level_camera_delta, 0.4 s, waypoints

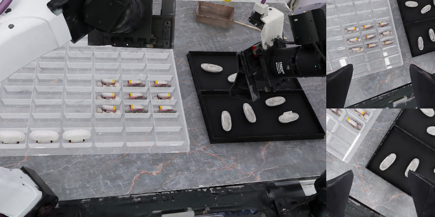R 265 528 530, -49 69 54, 75 2 66, 85. L 20 410 492, 22 60 77, 97 -20 -12, 87. Camera 713, 12 77 63, 99 -16 0

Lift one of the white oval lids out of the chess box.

R496544515490455461490
